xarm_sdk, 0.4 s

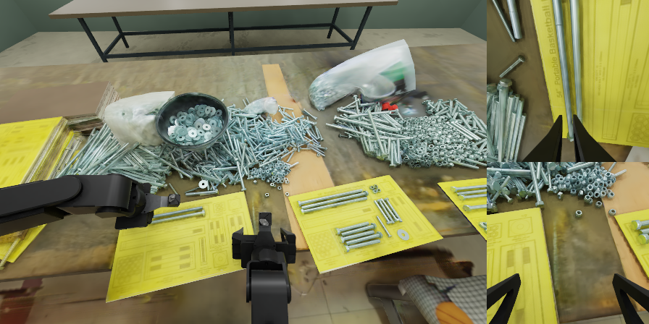R 435 -249 54, 76 -3 -64, -2 -100 2, 99. L 482 57 75, 19 5 -98, -97 -11 -20, 11. Camera 287 -205 557, 60 1 -80, 0 -100 -1
right.set_servo_cartesian([435.1, -248.7, 54.2, 177.8, -49.8, 0.4])
right.set_gripper_position(844)
left.set_servo_cartesian([482.1, 56.5, 74.8, -168.7, 1.5, -83.1])
left.set_gripper_position(92)

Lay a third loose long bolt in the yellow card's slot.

left.set_servo_cartesian([528.9, 118.0, 80.3, -170.4, 1.3, -90.8])
